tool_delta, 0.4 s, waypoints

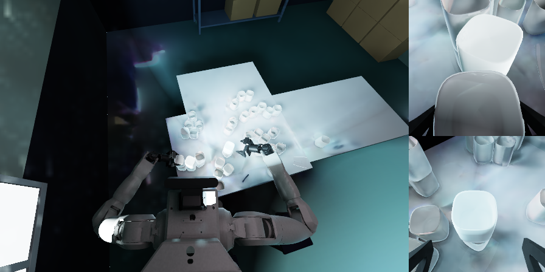R 277 1121 454, -73 59 35, 43 0 90, 89. L -180 1184 366, 80 59 6, 7 0 -100, 71. Camera 1348, 1 90 43, 100 -1 0

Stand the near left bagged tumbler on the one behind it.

R500500500500501500501 L499500499501500499518
